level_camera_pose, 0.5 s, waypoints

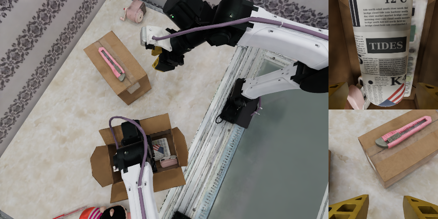R -38 503 265, -70 72 -5, -7 1 100, 34. L -78 684 -28, 3 100 -3, -24 4 97, 67. Camera 767, -2 98 21, 100 2 0
R490626316430572495493501600034 L480671243503600497476504597067

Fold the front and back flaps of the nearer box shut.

R490626316430572495493501600035 L480632244499599517477483596067
